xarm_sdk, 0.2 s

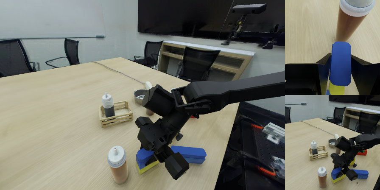R 358 488 85, 4 57 -82, 100 -7 0, 28. Camera 256 591 421, 65 -50 -57, -59 -81 4
arm.set_servo_cartesian([357.6, 488.1, 85.3, 179.9, -34.9, 86.1])
arm.set_gripper_position(280)

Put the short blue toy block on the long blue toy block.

arm.set_servo_cartesian([359.7, 486.5, 88.9, 179.7, -35.1, 85.7])
arm.set_gripper_position(0)
